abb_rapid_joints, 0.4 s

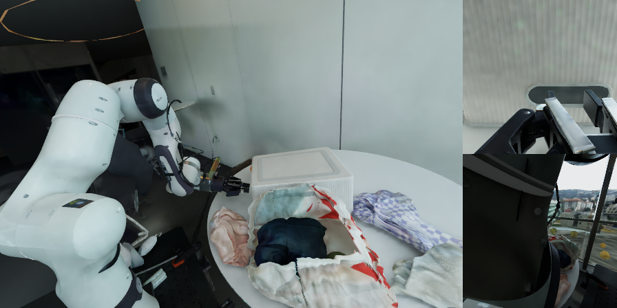R joints 48 44 2 -115 -89 104 -22, 520 269 62, 78 -56 -27, -58 -81 1, 36. Camera 190 -397 564, 37 84 -39, 86 -47 -20
MoveAbsJ [48.4,44.5,2.5,-114.7,-88.6,103.9,-22.3], vmax, fine, tool0;
g_MoveTo 36.1;

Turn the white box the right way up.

MoveAbsJ [47.3,45.0,2.3,-114.8,-89.8,104.8,-21.6], vmax, fine, tool0;
g_MoveTo 36.4;
